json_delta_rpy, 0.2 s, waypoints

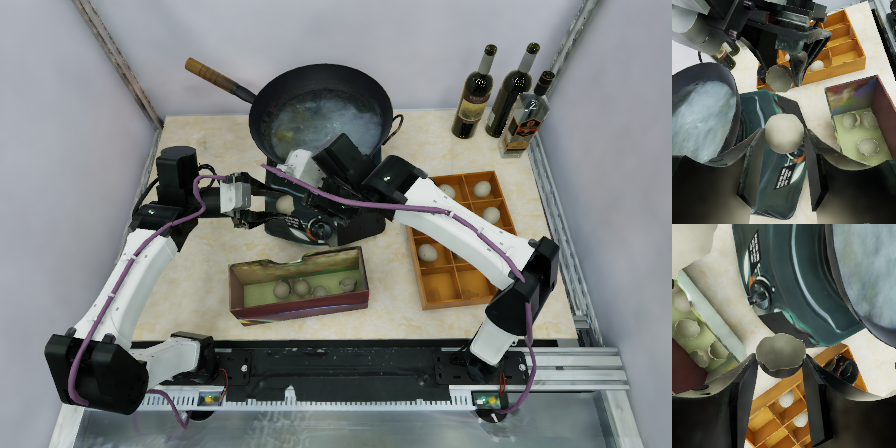R 287 4 246, 46 44 -77, 87 -41 29, 40. L 263 111 281, 13 -98 -17, -93 -6 -35, 38. Camera -154 -25 959, 48 3 -88, 0 -100 -4

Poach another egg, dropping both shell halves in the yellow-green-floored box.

{"right": {"position": {"x": -35.2, "y": -10.5, "z": -24.2}, "rotation": {"roll": -1.5, "pitch": 4.0, "yaw": -7.6}, "grip": 0.33}, "left": {"position": {"x": -33.1, "y": 13.3, "z": -34.5}, "rotation": {"roll": 2.1, "pitch": 2.3, "yaw": 1.6}, "grip": 0.31}}
